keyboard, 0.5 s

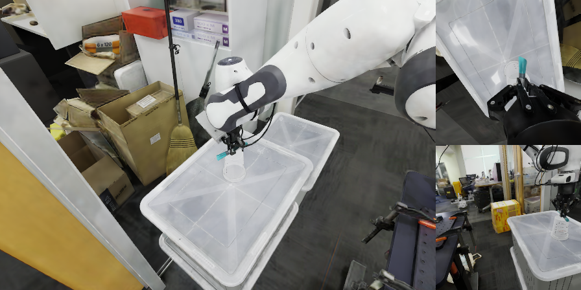R 18 599 588, 0 100 0, -51 0 86, 15. Camera 729, -4 70 72, 100 5 0

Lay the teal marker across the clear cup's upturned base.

> z29
